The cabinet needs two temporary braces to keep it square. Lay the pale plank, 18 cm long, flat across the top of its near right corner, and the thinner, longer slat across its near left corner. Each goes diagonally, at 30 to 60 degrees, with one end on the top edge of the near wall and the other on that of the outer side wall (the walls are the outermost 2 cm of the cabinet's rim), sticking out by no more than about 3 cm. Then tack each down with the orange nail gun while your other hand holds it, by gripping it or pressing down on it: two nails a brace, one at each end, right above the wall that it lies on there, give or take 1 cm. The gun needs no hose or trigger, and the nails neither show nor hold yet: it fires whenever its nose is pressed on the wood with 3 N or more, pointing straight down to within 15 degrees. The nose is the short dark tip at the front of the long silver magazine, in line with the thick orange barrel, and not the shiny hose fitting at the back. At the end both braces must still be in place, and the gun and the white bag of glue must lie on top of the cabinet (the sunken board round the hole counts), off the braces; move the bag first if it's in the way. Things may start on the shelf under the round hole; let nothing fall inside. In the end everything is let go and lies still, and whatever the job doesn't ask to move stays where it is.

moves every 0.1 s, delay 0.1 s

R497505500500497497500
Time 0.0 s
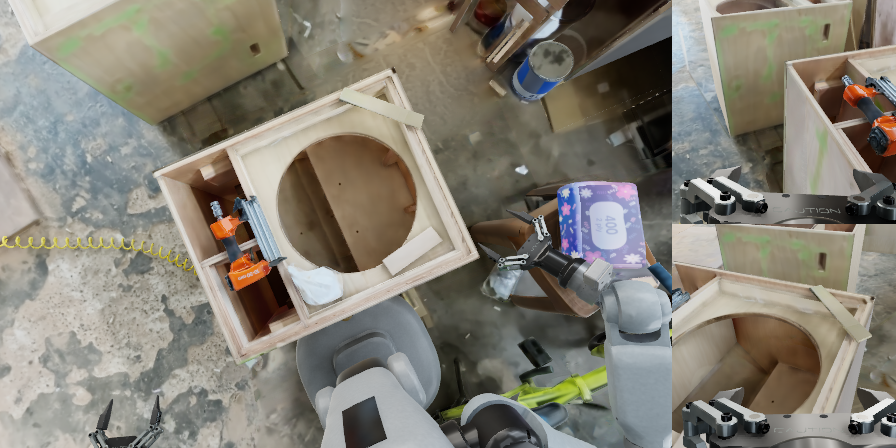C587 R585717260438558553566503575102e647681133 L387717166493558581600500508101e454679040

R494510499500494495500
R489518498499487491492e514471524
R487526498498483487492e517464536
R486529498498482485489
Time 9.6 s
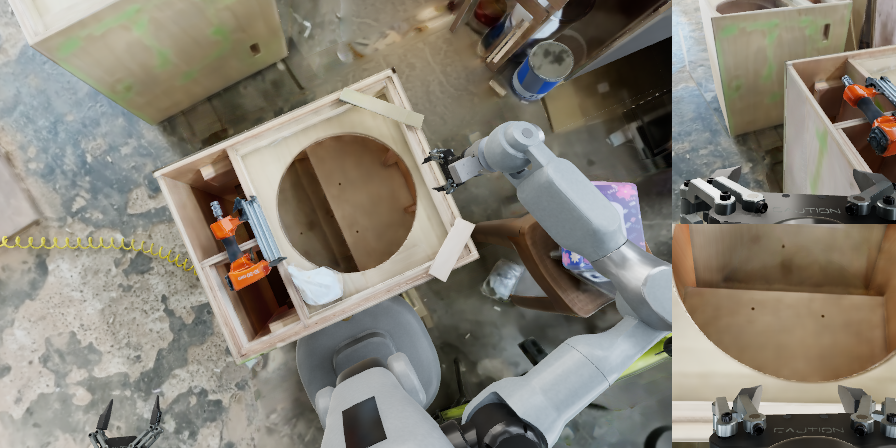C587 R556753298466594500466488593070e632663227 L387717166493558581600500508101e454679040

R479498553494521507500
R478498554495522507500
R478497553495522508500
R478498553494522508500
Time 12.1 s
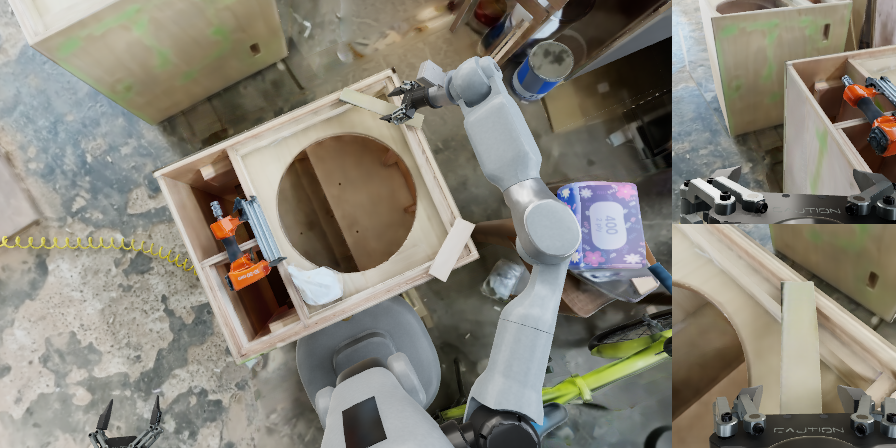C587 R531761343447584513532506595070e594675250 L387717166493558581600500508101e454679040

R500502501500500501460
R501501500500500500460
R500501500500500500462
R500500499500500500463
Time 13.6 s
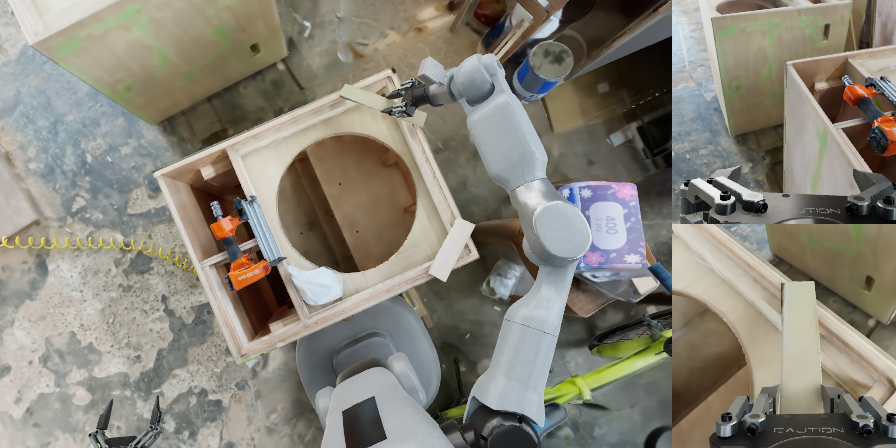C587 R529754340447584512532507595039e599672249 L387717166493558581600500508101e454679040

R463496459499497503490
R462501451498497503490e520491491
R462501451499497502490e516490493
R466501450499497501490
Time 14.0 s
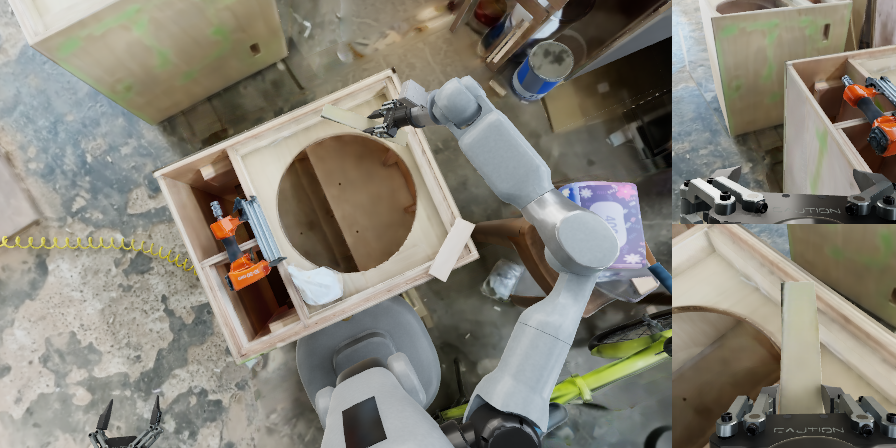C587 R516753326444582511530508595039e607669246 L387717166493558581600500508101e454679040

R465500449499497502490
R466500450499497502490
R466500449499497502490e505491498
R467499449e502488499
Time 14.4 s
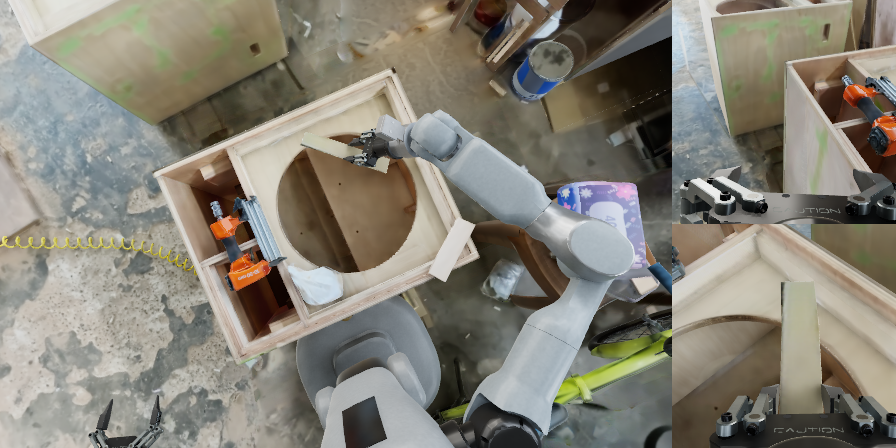C587 R501754305441580509528510595039e612668243 L387717166493558581600500508101e454679040

R470499450
R470498449499498501490
R469497448
R471497448e493489504
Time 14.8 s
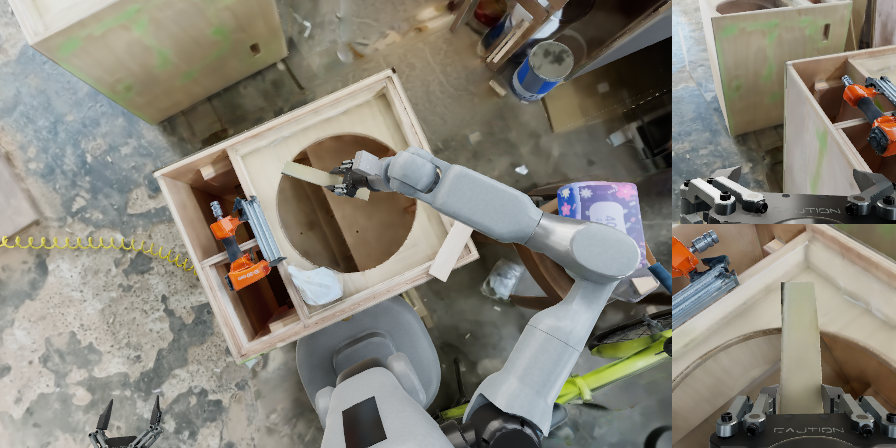C587 R491753288441580508527510596039e612666243 L387717166493558581600500508101e454679040

R470496447e488484506
R472495448499497500490
R473495447
R474495448
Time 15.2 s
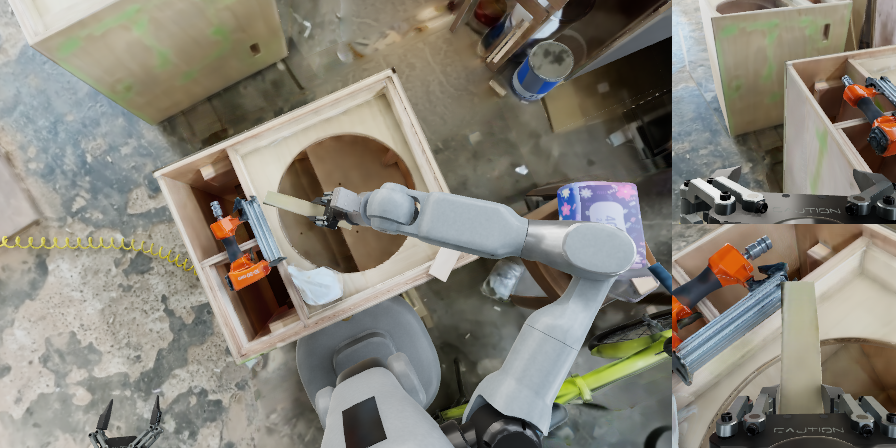C587 R478751266440580507527511596039e606662246 L387717166493558581600500508101e454679040

R473496446499498499490e475484511
R473495446e469478512
R476494449
R478496448500498499490
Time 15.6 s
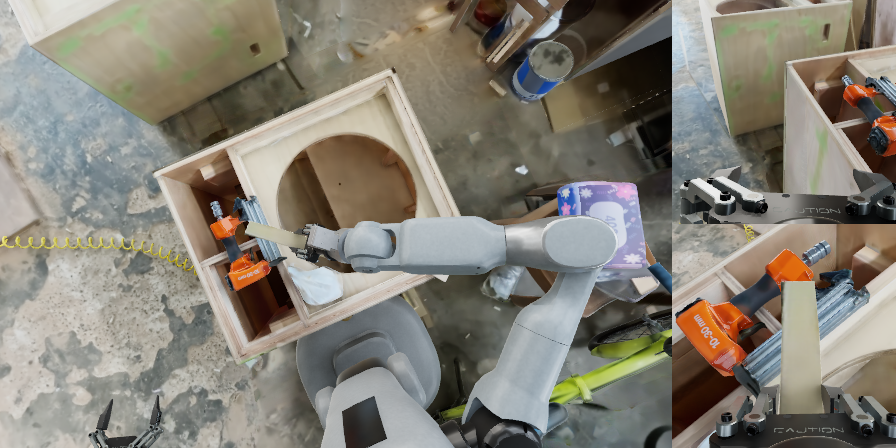C587 R467750246441581506526512596039e596659250 L387717166493558581600500508101e454679040

R476496446
R476497446499498499490e456488509
R477498446e451487508
R479500450500499498490
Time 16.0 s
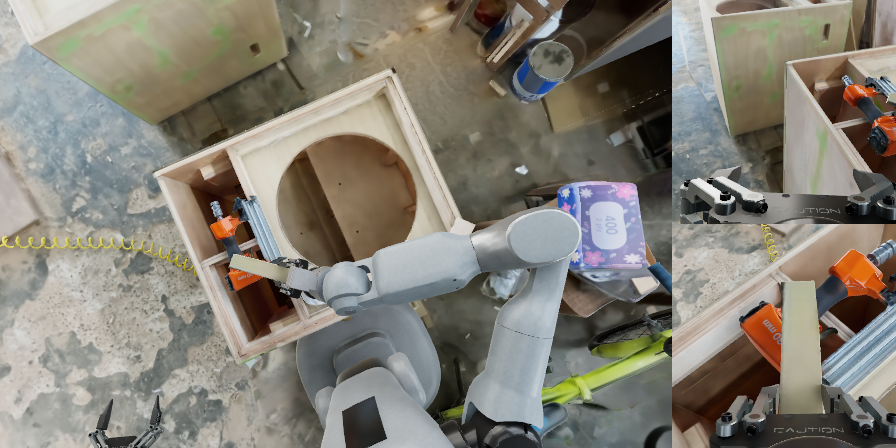C587 R457749224442582505525512596039e579657253 L387717166493558581600500508101e454679040

R479503449499499497490
R477505447
R477507449500499498490
R480510450499499497490
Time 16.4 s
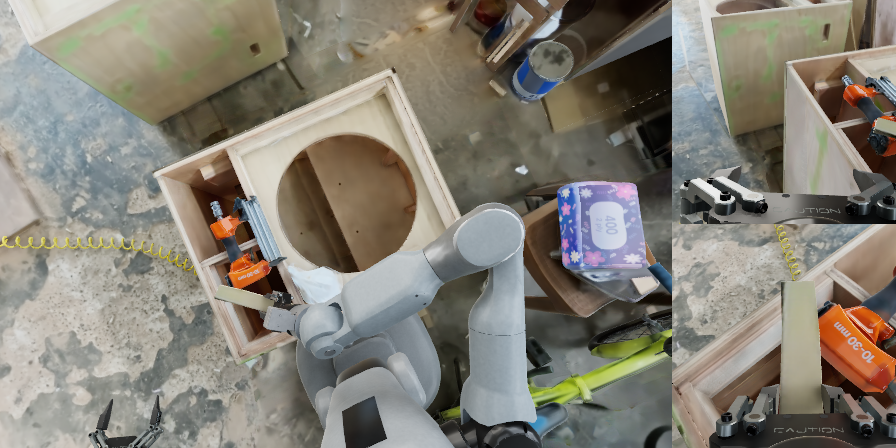C587 R449750206445584504525512596039e561658254 L387717166493558581600500508101e454679040

R479510455499500497490
R486518471e467528493
R491524483e483533495
R498524494
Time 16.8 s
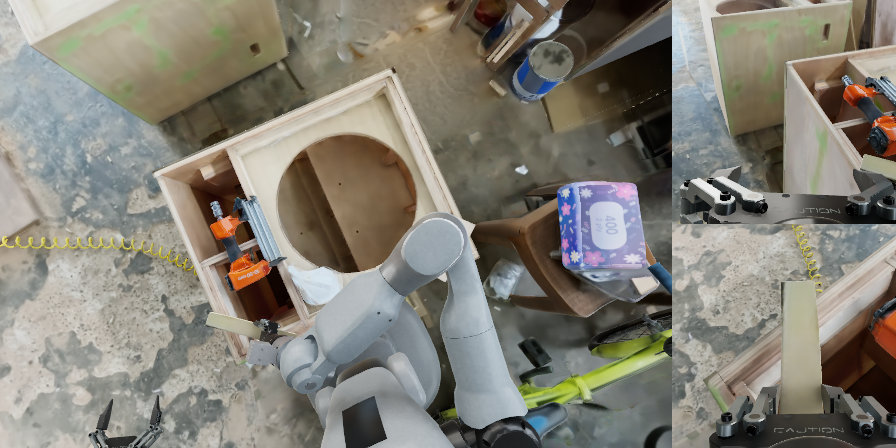C587 R442758190448585503525512596039e543666251 L387717166493558581600500508101e454679040

R500517498
R500509502
R500504500
hold
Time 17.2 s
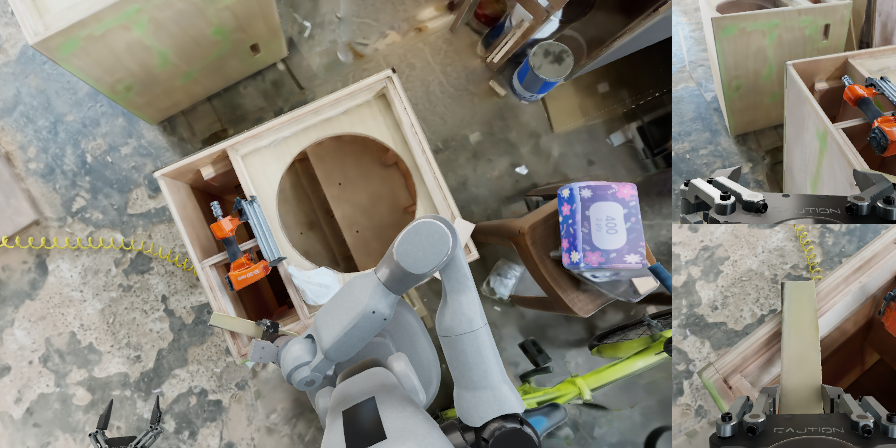C587 R442762190448585503525512596039e541671251 L387717166493558581600500508101e454679040

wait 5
R501503499
R502506498
R502505499500500500523
R501502499500500500523
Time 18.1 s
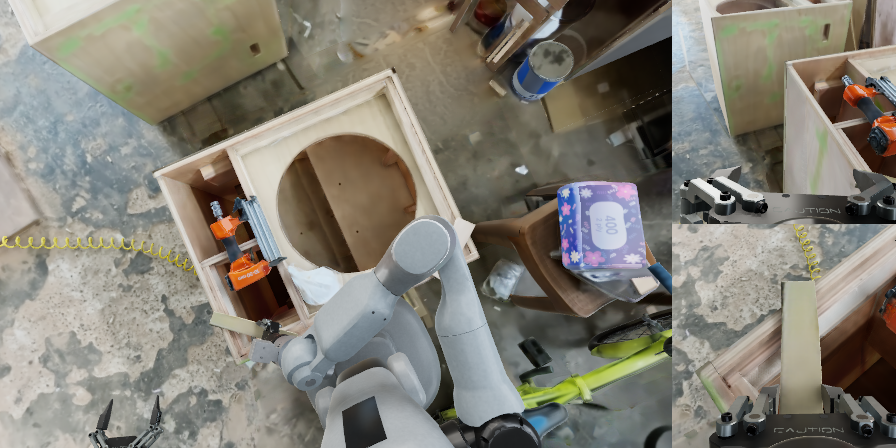C587 R443763189448585503526512596040e541672251 L387717166493558581600500508101e454679040

R500500500500500500519
R501500500500499499506
hold
hold
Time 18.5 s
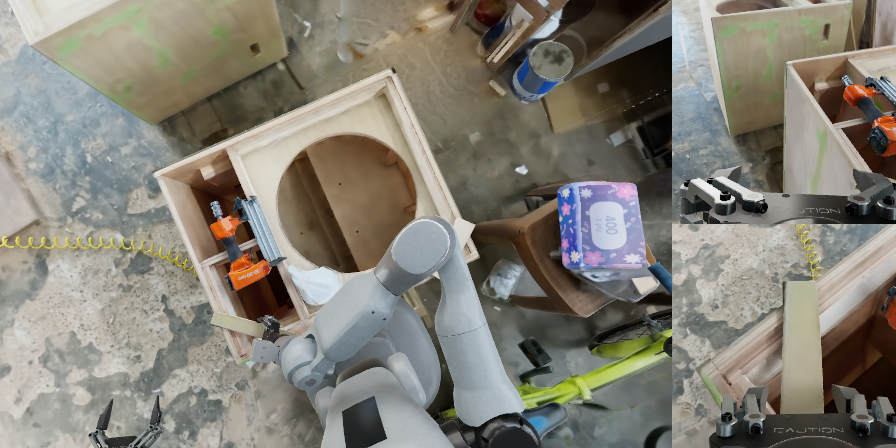C587 R443764189448585503525512596060e541671251 L387717166493558581600500508101e454679040

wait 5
R504489500
R509479499
R508472507500503500500
R505472514500506500500e516494505
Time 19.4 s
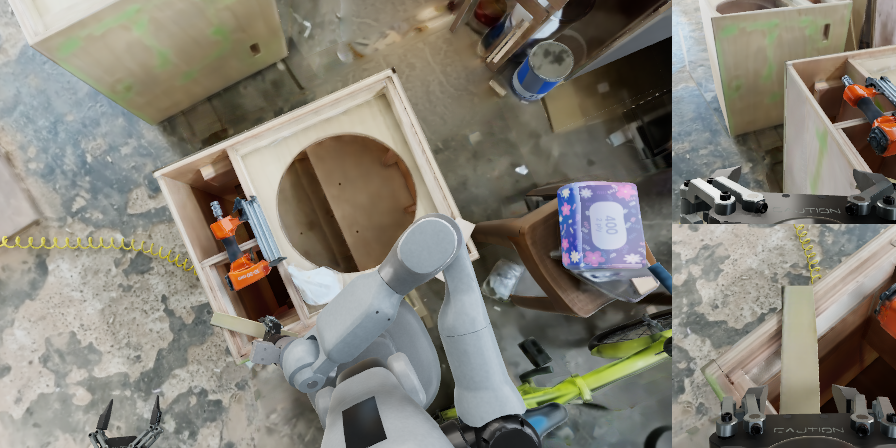C587 R445757190449586504527512595060e544668251 L387717166493558581600500508101e454679040

R493478533499512500500e513500504
R484487544497517499500
R480490556498520499500
R480489558498521499500
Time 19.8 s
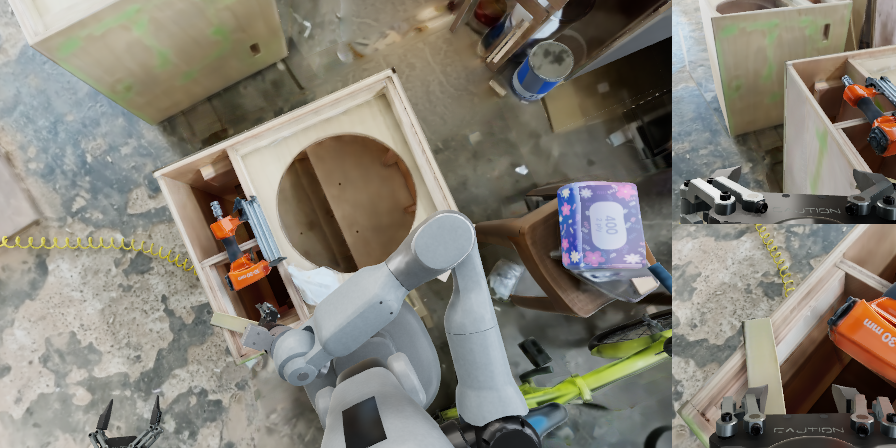C587 R441750206452587512547514587060e547667252 L387717166493558581600500508101e454679040

R482493558496523498500
R482496558495524498500
R485502552492523497500e496516498
R489506545489522496500e495521498
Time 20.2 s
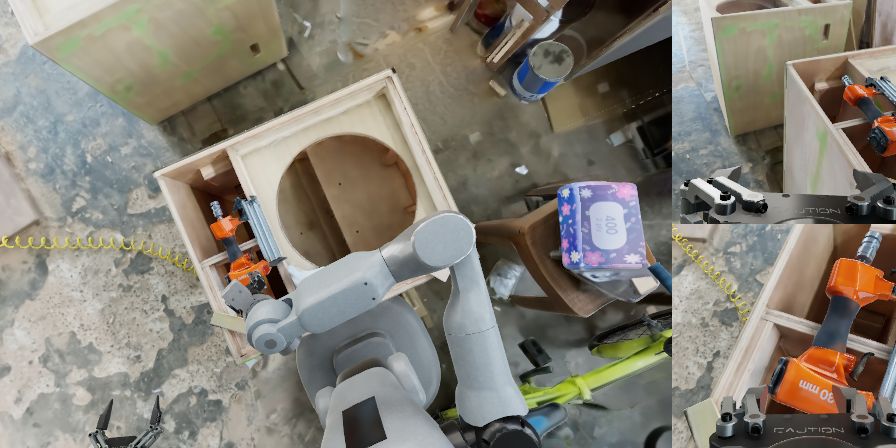C587 R434748229461590519573518566060e546668252 L387717166493558581600500508101e454679040

R494507533488518496500
R496505525489514496500
R498503515492509497500
R499502510495506498500
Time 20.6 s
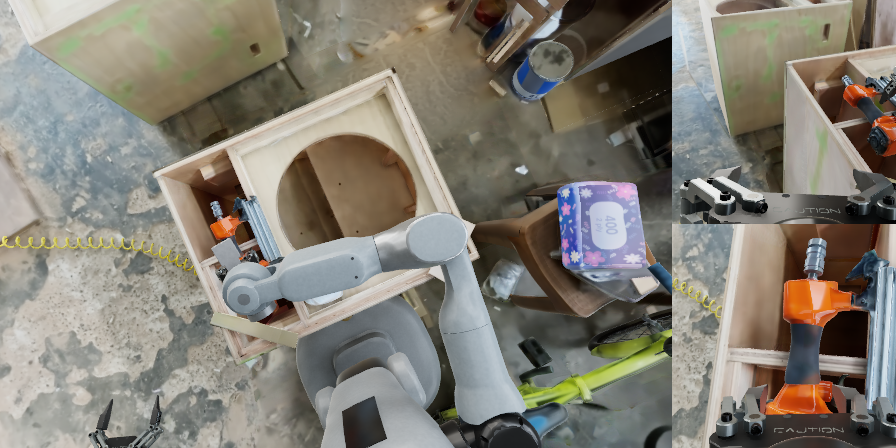C587 R432750238469594512585522548060e544673251 L387717166493558581600500508101e454679040

R500502504498502498500e498511498
R500502501e499510499
R500502498
hold
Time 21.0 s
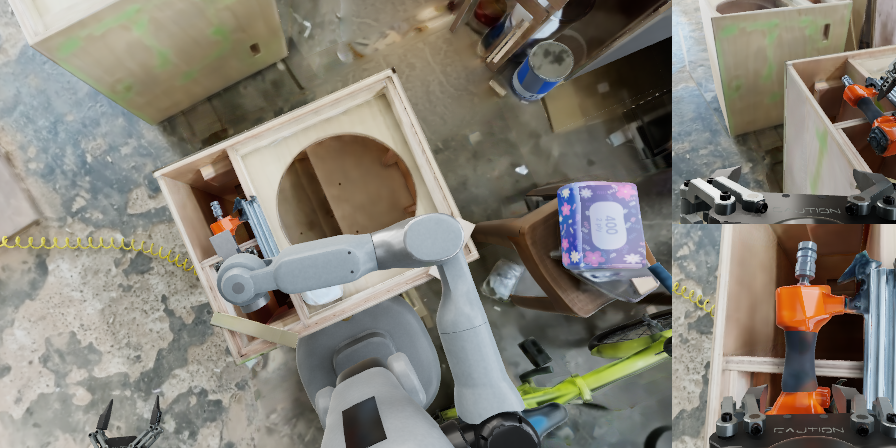C587 R432750240471595510587522544060e543676251 L387717166493558581600500508101e454679040

hold
R499507501
R497513502
R495520502
R494523503500501499500
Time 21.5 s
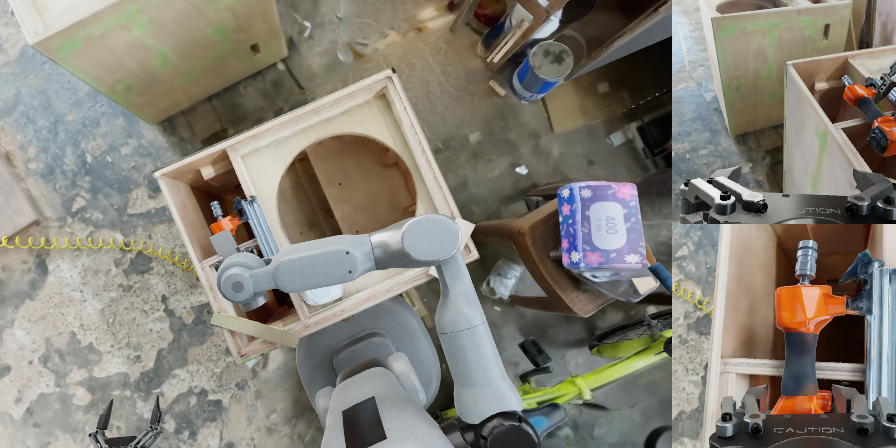C587 R431754241471595511587522544060e542678250 L387717166493558581600500508101e454679040

R494524503
R494522503
R497516502
R498511501
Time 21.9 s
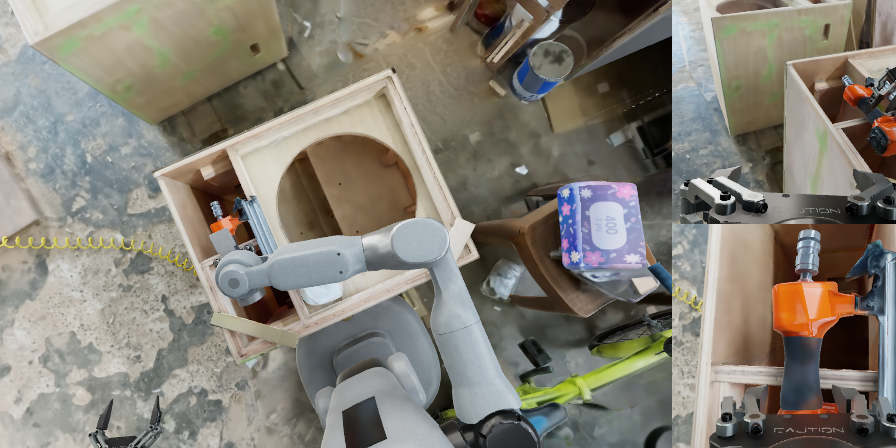C587 R428762242472595511588521543060e539681249 L387717166493558581600500508101e454679040

R499505501500500499460
R500503500500500499460
R500501500500500499460
R499501499500500500460
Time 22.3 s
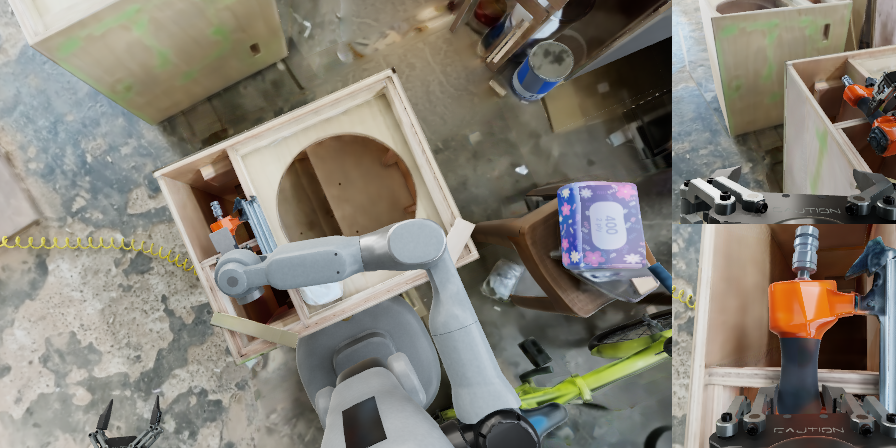C587 R428764242473596511588520543042e539681248 L387717166493558581600500508101e454679040

R499501499500500500460
R499501499500500501460
hold
hold
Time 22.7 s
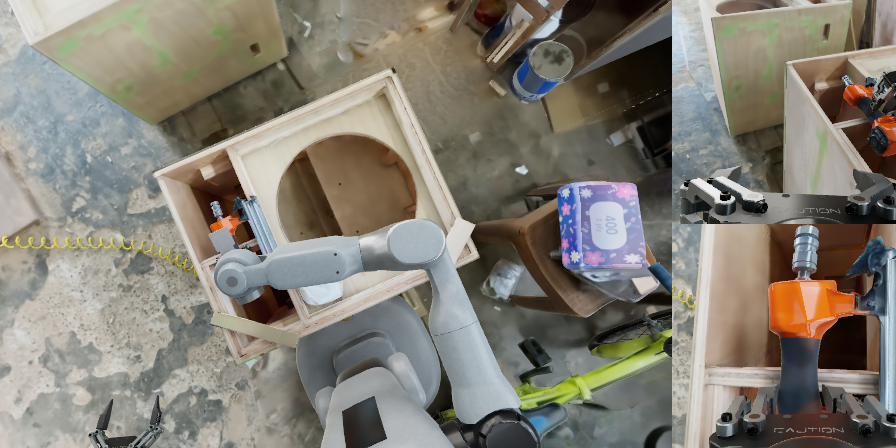C587 R428764242473596511588520543042e539681248 L387717166493558581600500508101e454679040

hold
hold
R499490499 L507506504500501500488
R499480499 L513511508500503500488
R505467499500498504490 L527521515501506500462e498487499
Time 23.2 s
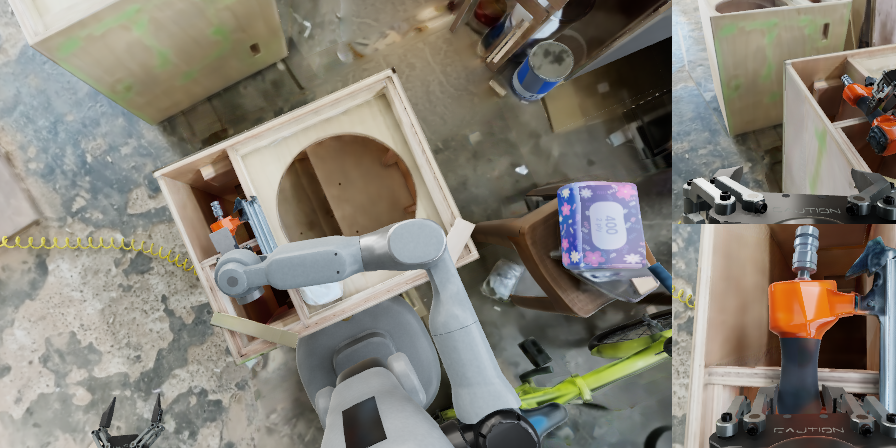C587 R430763241474596510588519543042e542680249 L389719167495558581600500507092e454678040

R507455501502497508490 L535528520502508500469e496485499
R522457499503496515490 L542532521501509498460
R534464493502493521490 L541531521500508499465
R545472487500493521490 L542529521501508499460
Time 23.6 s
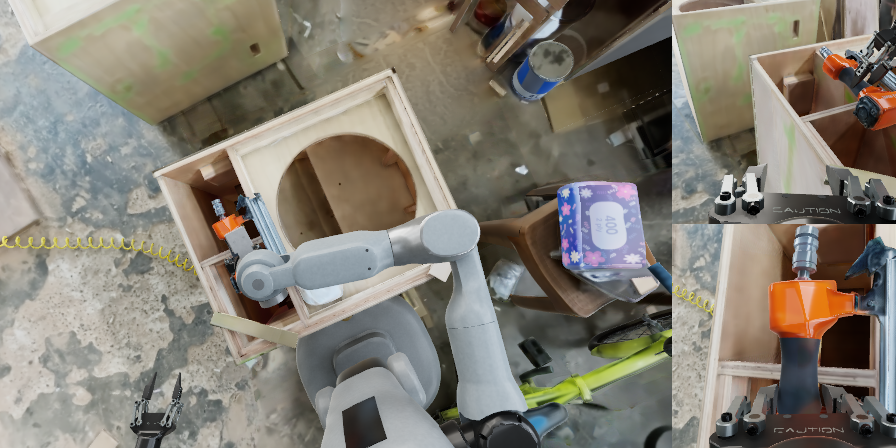C587 R439750243456589511581534548042e561678252 L403732175503557582600500496042e452676040

R546473484499493520490 L543528521502509499465
R543470480498494519490e585487487 L543529520501508499472
R544469482497495517490e581479480 L544528520501508499486
R544470483497496516490 L546526519501508500500
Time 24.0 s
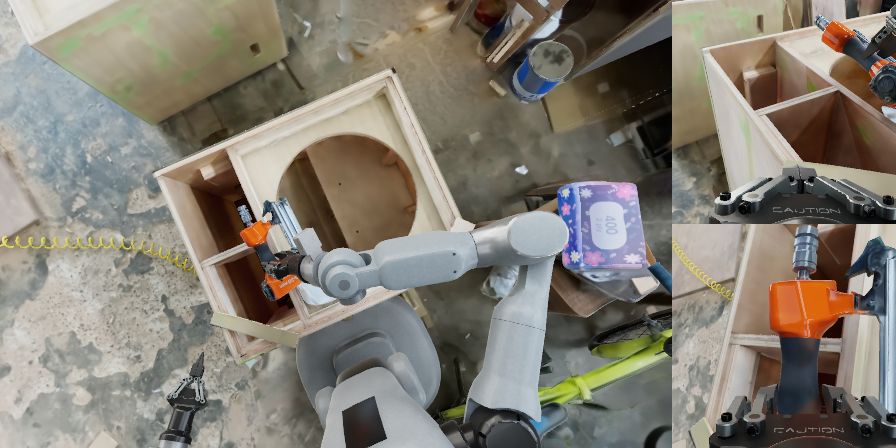C587 R460742237435576503566555551042e598677248 L420744184513555582599500485000e445677042

R544471483496497515490 L545525517501508500500
R543472479494498515490e569481457 L541523516501507499500
R541470478493498515490e563478451 L534523515500505499500
R540469476493498516490 L521522513500503500500
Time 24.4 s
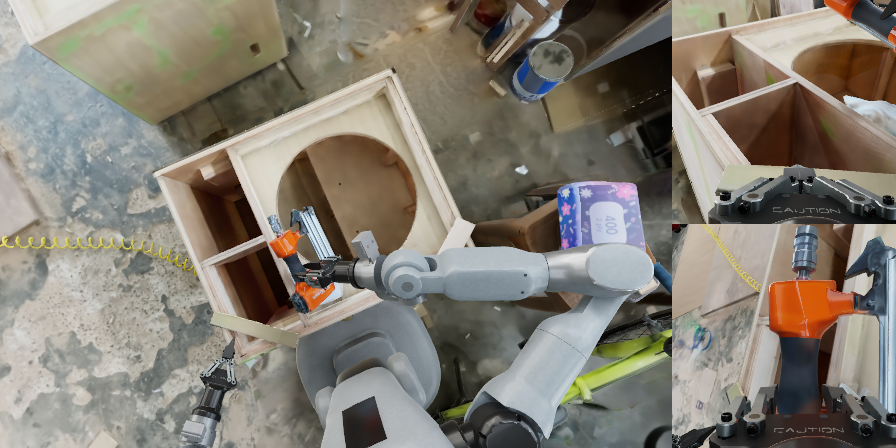C587 R479733230421561495552571547042e627671231 L436754190520555581597500476000e436678047

R539469475491499516490 L511521512
R533472468488499517490 L502518504
R525473465487498519490 L499513498
R506480464486496520490 L498510496
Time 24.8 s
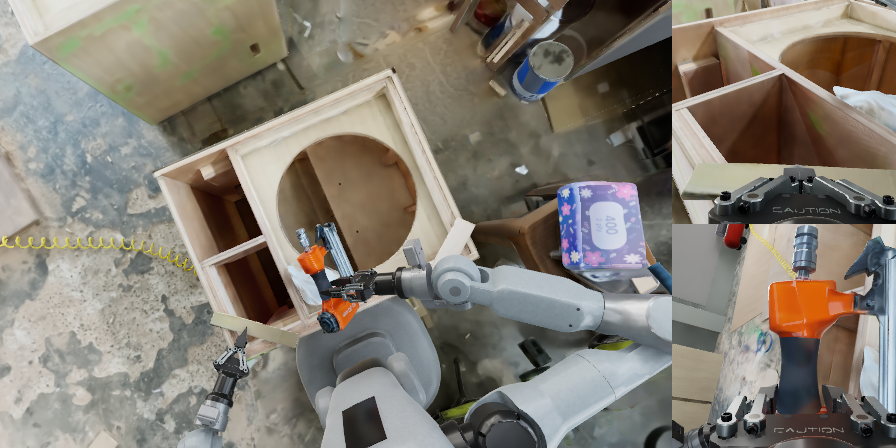C587 R494723219409539485532588535042e643667213 L439761193521554581597500475000e430680051

R490486466486495520490 L498509496
R472492470485494519490 L498508495
R460496473485492518490e449513569 L497508495
R453496476487490516490e431513577 L497507496
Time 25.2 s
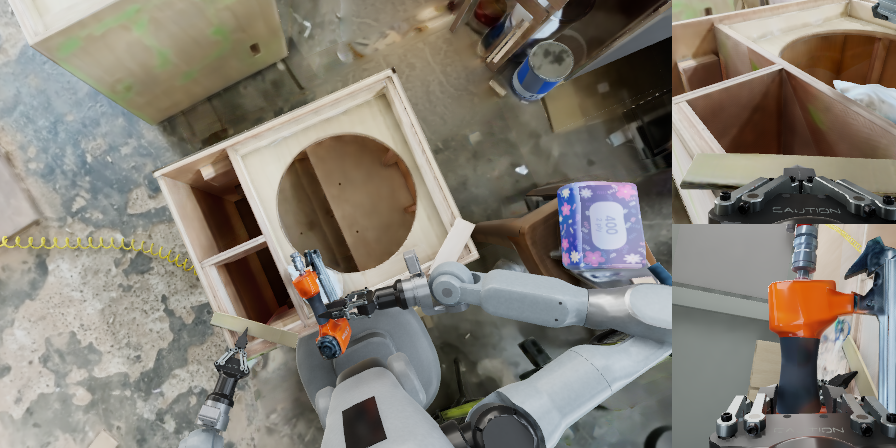C587 R484721206404509472505599516042e634672222 L439762192521553582597500474000e429680051

R451498479489489514490 L497507496
R451497484490490514490 L497507496
R453496485490489513490 L498507496
R461498491492492510490e432516528 L498507496
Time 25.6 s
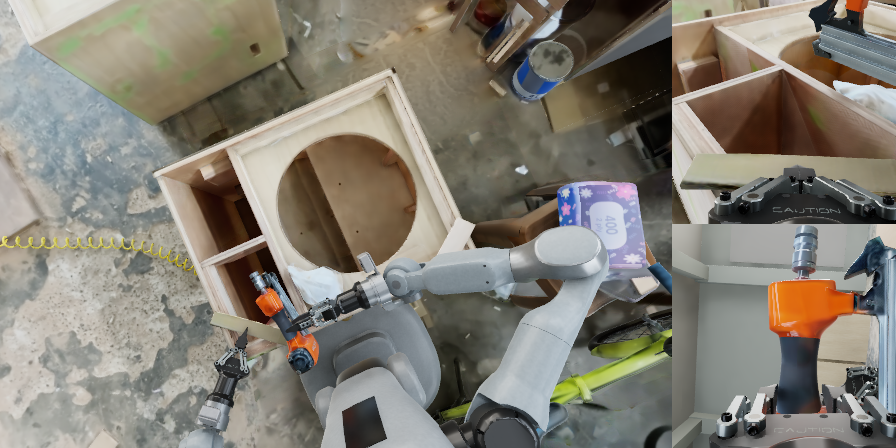C587 R465724197410488457487599500042e607680244 L439762192522553582597500474000e430680051

R470502495494495508490e440508520 L497507496
R486506497498497505490 L497507496
R495505500499499503490 L498507496
R499497501e489496504 L498507496
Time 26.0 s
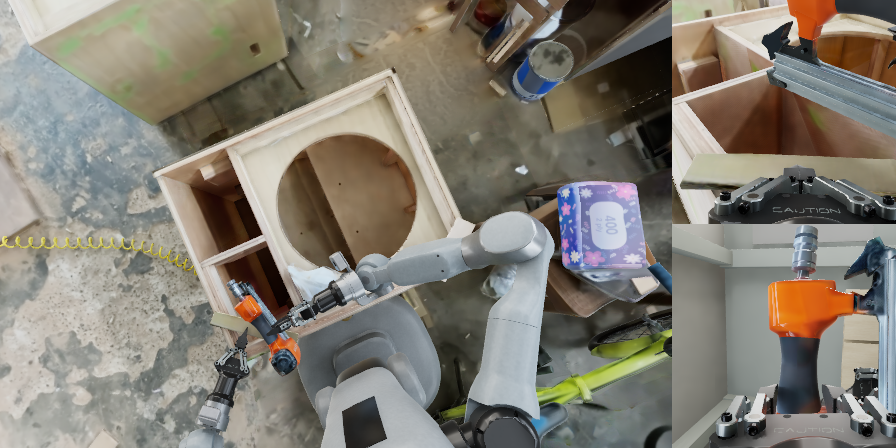C587 R457729196413482454483598495042e589685250 L439762192522553582597500474000e430681051

R499491499499500503490e491493504 L497507496
R499487499500499503490 L497507496
R499487500499500503490 L498507496
R498486500499500503490 L498507496
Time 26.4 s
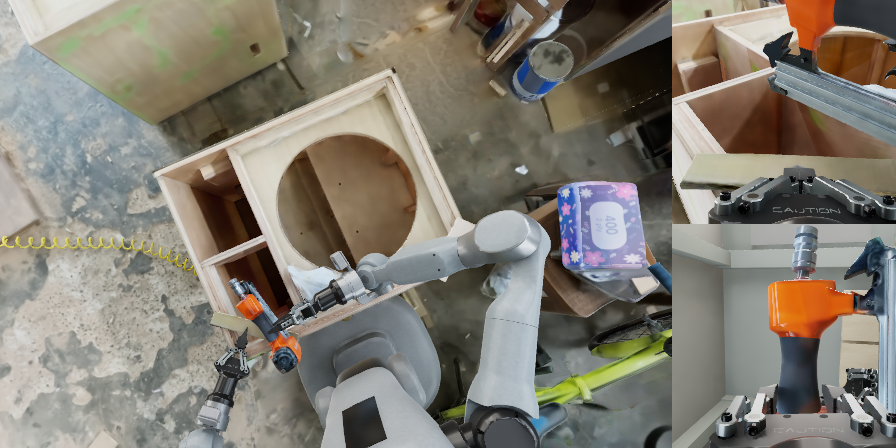C587 R458730196413483454483598495042e587684251 L439762192522553582597500474000e430681051

R499487500499500503490 L497507496
R499489499 L497507496
R499492499 L497507496
R499496500 L497507496
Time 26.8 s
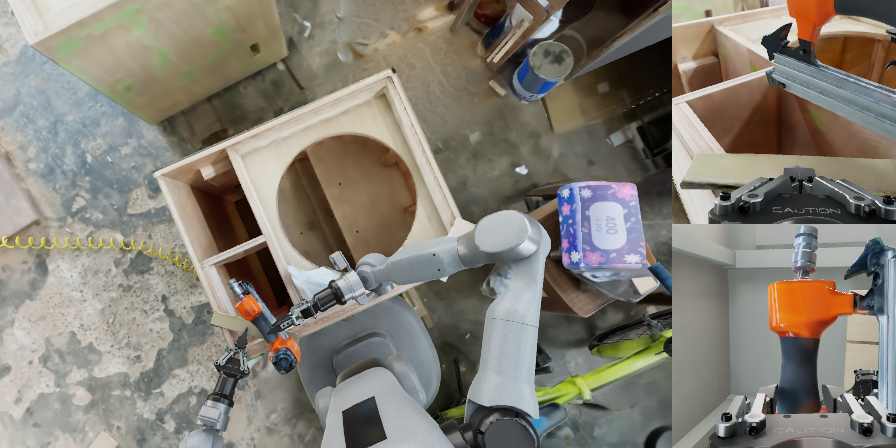C587 R457727196413481454481598494042e587684251 L439762192522553582597500474000e430681051

R500498500 L498507496
L498507496
L497507496
L497507496
R500505500 L497507496
R499510500 L498507496
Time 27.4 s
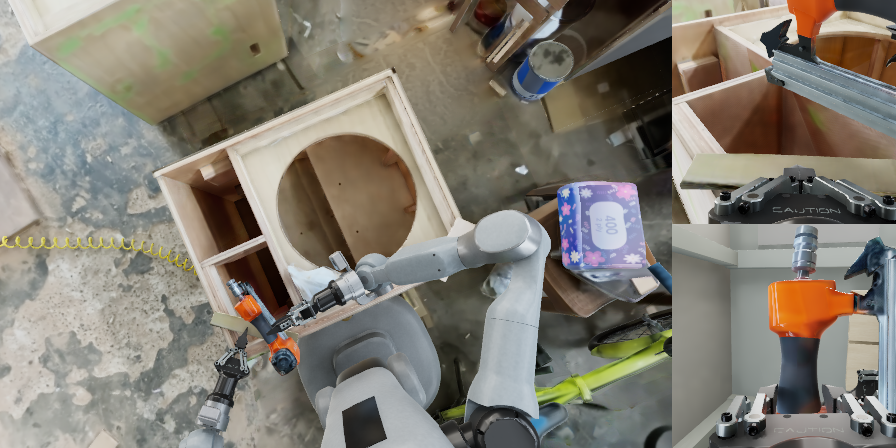C587 R457727196414479454480598494042e586683251 L439762192522553582597500474000e430681051

R499513500e481495505 L498507496
R500511501e478490506 L497507496
R501511500 L497507496
R501511501 L497507496
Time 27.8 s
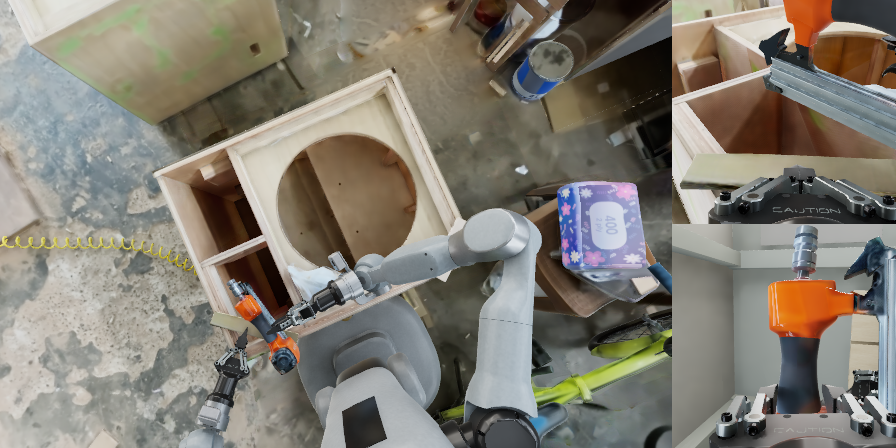C587 R457730195414479454480598494042e581682253 L439762192522553582597500474000e430681051

R500508501e490497502 L497507496
R501506500e490496502 L498507496
R501505500 L497507496
R501505501 L497507496
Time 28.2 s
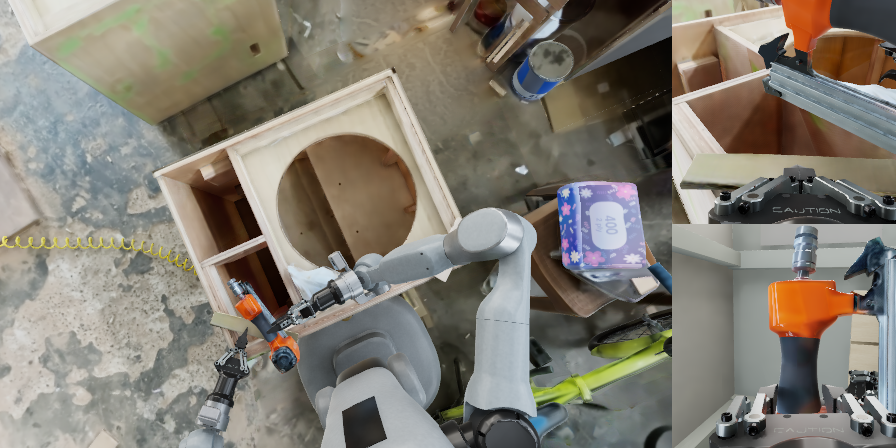C587 R457730196414479454479598494042e579681253 L439762192522553582597500474000e430681051

R501505501 L497507496
R501505500 L497507496
R501505500 L498507496
R501505500 L497507496
R501495500 L497507496
R500485500 L497507496
R490474507504496501490 L498507496
R480464512508492503490e485466505 L498507496
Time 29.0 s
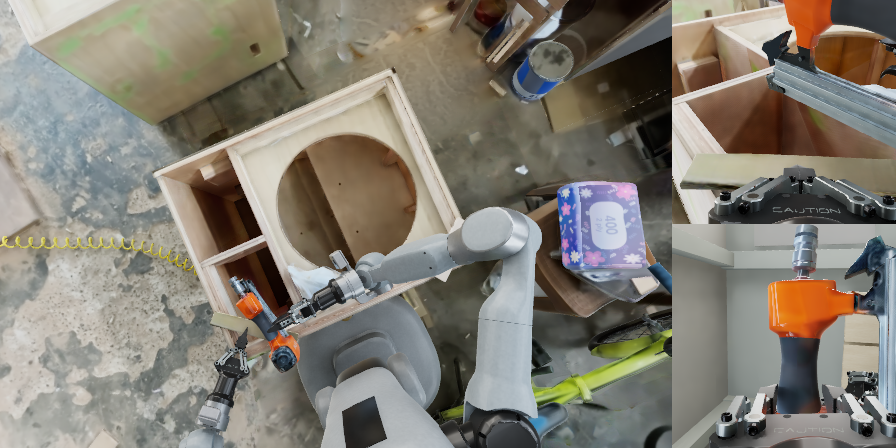C587 R457728196414482452482598495042e577676254 L439762192522553582597500474000e430681051

R464469520511493503490e474471505 L497507496
R455478525511494502490 L497507496
R450487522507497502490 L497507496
R448489521504500502490 L497507496
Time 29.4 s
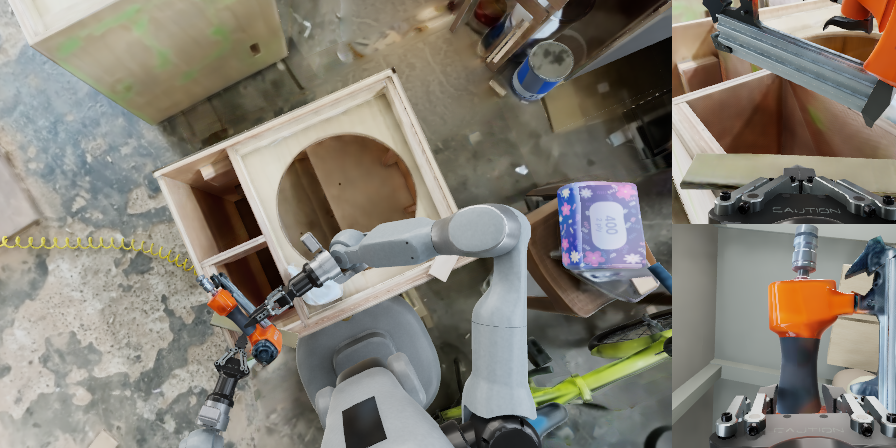C587 R441720204420488441480598507042e566670255 L439762192522553582597500474000e430681051

R447494516499502501490 L498507496
R447497513495504501490e473529495 L497507496
R448499510492506501490e478539493 L497507496
R450499509489508501490 L498507496
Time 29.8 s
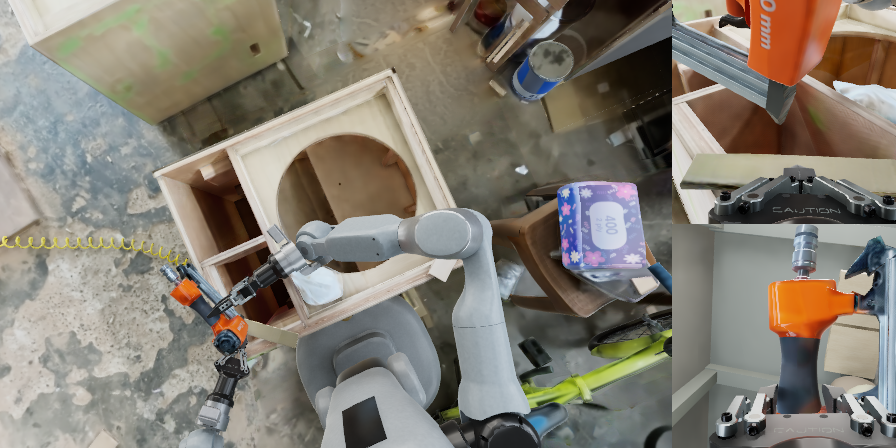C587 R420722208417486445482598503042e553677253 L439762192522553582597500474000e430681051

R461504506491507501490 L497507496
R473509503493505501490 L497507496
R486510504496503501490e497527492 L497507496
R494505504e503522494 L497507496
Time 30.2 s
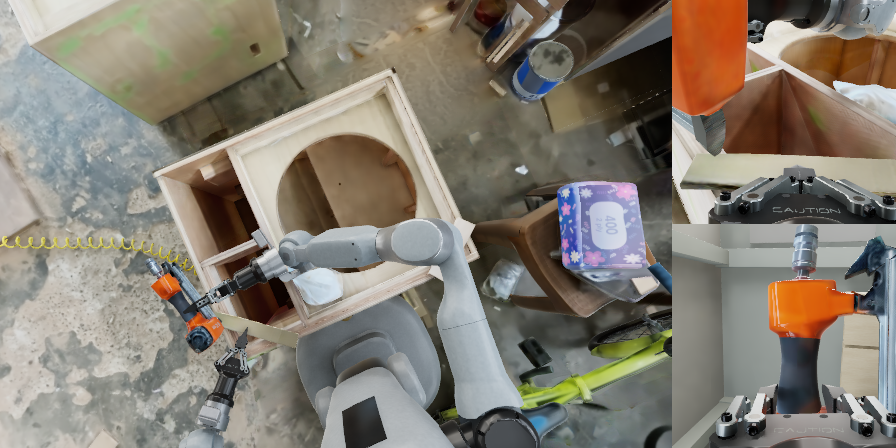C587 R409728208414482452482598496042e547687249 L439762192522553582597500474000e430681051

R497497505498501502490 L497507496
R497493505 L497507496
R497490503 L498507496
R497490501 L498507496
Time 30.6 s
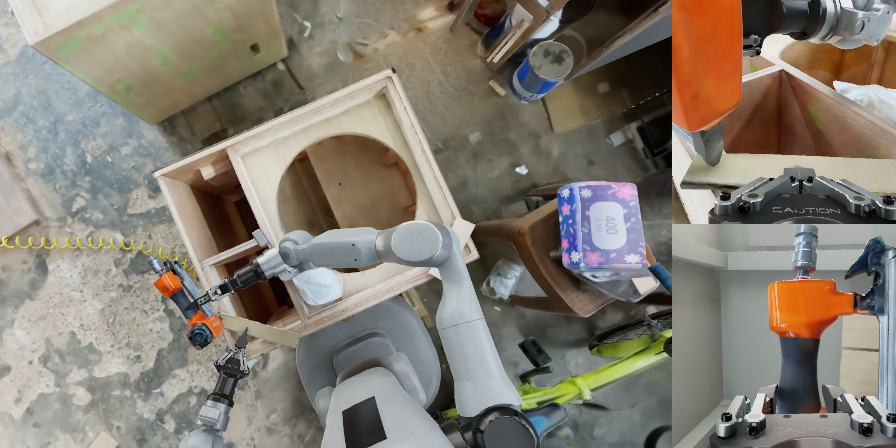C587 R409729209414482453482598495042e547692248 L439762192522553582597500474000e430681051

R497490501 L497507496
R498493501 L497507496
R499496501 L497507496
R499498501 L497507496
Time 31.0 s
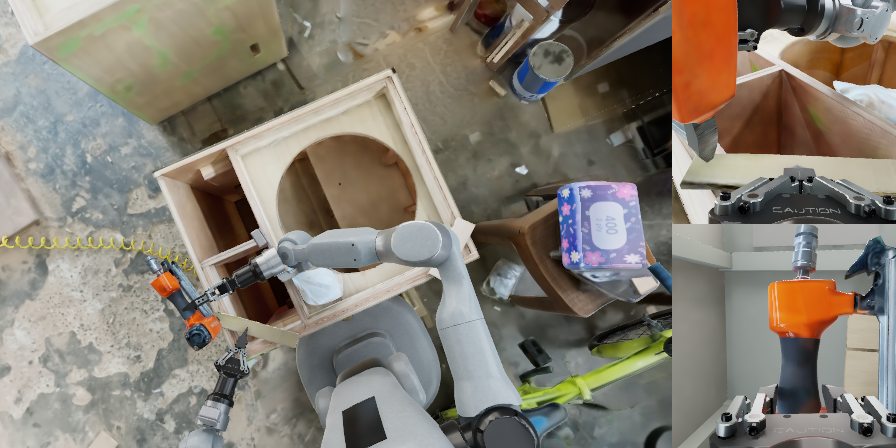C587 R408727209414481453481598494042e547692248 L439762192522553582597500474000e430681051

L497507496
L497507496
L498507496
L498507496
R499505500 L497507496
R498511501 L497507496
R499513500 L497507496
R501511500 L497507496
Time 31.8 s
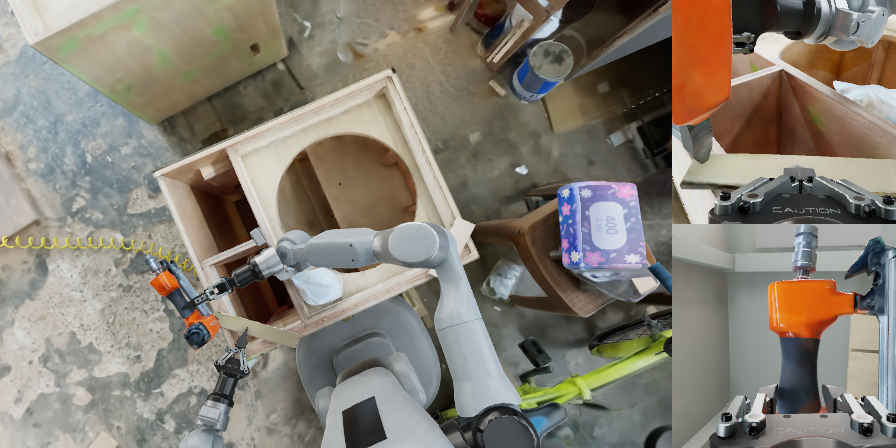C587 R407729210414480453480598494042e546693248 L439762192522553582597500474000e430681051

R501510499 L497507496
R501510499 L498507496
R501508498 L497507496
R501508498 L497507496
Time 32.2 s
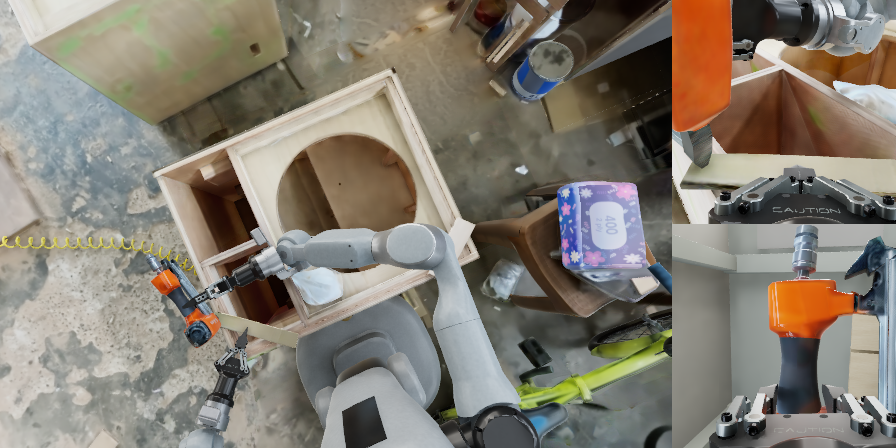C587 R407730210414479453479598493042e546694247 L439762192522553582597500474000e430681051

R501508498 L497507496
R501508498 L497507496
R502508498 L498507496
R502508498 L497507496
R501508498 L497507496
R501507498 L498507496
R501507498 L497507496
R502496499 L497507496
R502485499 L497507496
R516478507501501500490 L498499499
R529473516501502502490 L499492503
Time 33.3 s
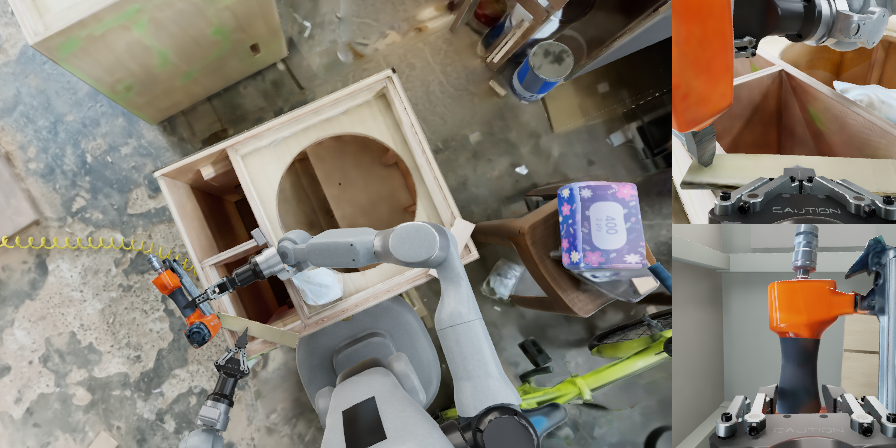C587 R410729210413482453482598496042e550691249 L438762192521554582597500474000e430680051

R539473526502503503490 L508482506501503501500
R544477528503503503490 L517473509503506501500
R547480527502504503490 L534482514505512502500
R546480527502505503490 L548493520508517504500
